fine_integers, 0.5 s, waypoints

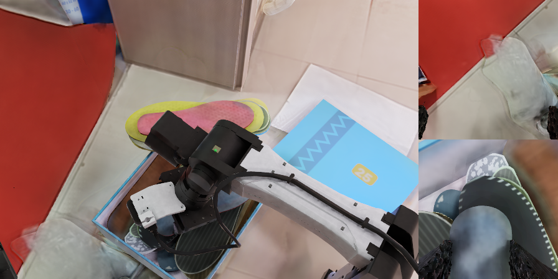R 255 -20 201, 3 39 -92, 100 2 4, 47. L 280 282 300, 47 2 -88, 4 -100 0, 94. Camera 29 26 918, 42 -21 -88, -44 -90 1
25458,-1996,20100,-19886,-20421,-4463,4704,27982,28200,30007,-30404,-562,-7602,9400

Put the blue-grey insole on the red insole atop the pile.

25906,-2260,22491,-20178,-20380,-5582,4336,27975,28189,30021,-30406,-557,-7609,9400
